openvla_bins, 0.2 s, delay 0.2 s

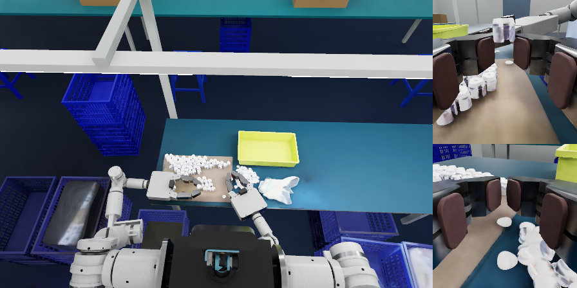R 81 175 1431, -40 -64 66, 92 -32 24, 20. L -87 245 1350, 100 6 -5, -8 85 -52, 26. Camera 1332, -1 -55 -83

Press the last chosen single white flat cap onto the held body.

127 131 126 115 128 117 38 128 128 128 128 128 128 65
